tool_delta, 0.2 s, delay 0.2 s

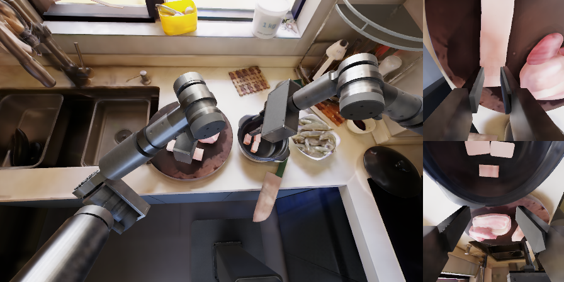R 167 509 278, -36 93 10, -26 0 -97, 49. L -39 553 217, -5 100 2, 25 0 97, 17. Camera 654, 5 92 40, 100 -5 0

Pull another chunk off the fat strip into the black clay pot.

R460522474500499499502 L500500500500500500499
